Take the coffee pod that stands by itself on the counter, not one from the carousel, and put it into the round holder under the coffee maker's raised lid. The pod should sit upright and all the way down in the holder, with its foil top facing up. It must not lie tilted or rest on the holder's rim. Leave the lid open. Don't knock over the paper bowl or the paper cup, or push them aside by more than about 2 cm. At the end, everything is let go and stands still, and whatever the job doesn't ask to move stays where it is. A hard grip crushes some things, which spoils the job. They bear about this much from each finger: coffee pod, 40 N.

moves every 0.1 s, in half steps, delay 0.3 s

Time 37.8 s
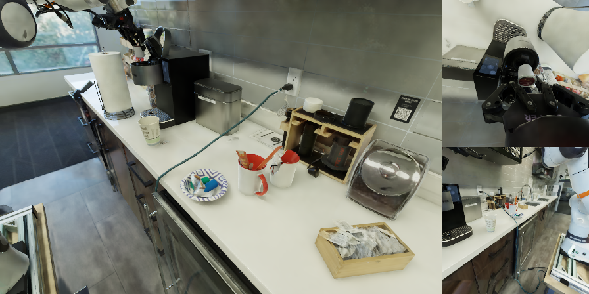C532 R406541525521589541414497551050e373506381

hold
hold
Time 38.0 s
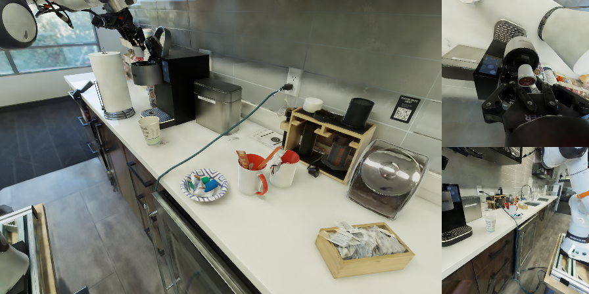C532 R406540525523589540414498552050e373506381

R506500498
R504500499
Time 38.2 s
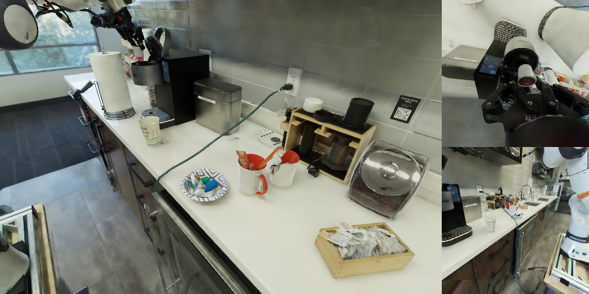C532 R405540525524589540415500553050e372507382

hold
hold
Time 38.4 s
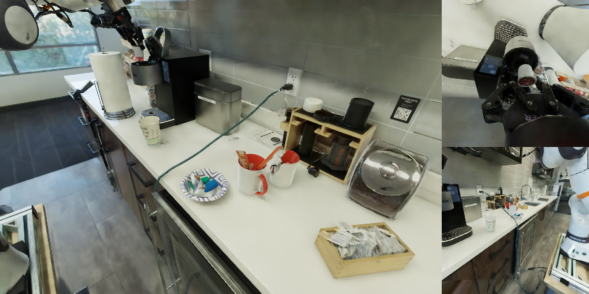C532 R405540525525588539416500554050e372507382

hold
hold
